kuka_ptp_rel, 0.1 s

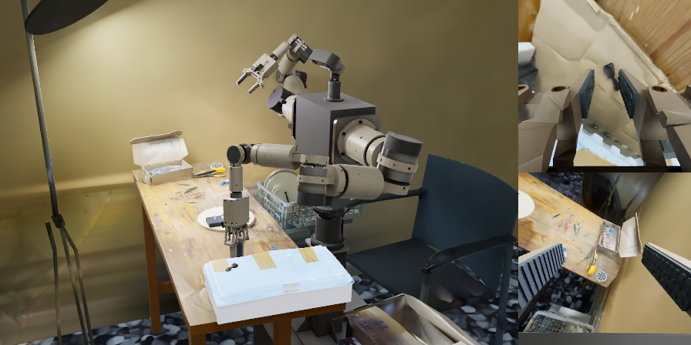R joints 122 25 -20 -118 -39 -114 -148, 178 -514 391, 76 4 -64, 34 -88 34, 76. L joints -14 80 16 -71 -97 91 -7, 482 333 50, 7 22 -97, -78 -60 -19, 26. Camera 901 1678 835, -32 -88 -34, -94 34 0

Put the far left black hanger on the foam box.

L: PTP_REL {A1 0.47, A2 -1.94, A3 -1.46, A4 1.66, A5 -2.17, A6 -0.71, A7 -2.42}
L: GRIP(27.0)
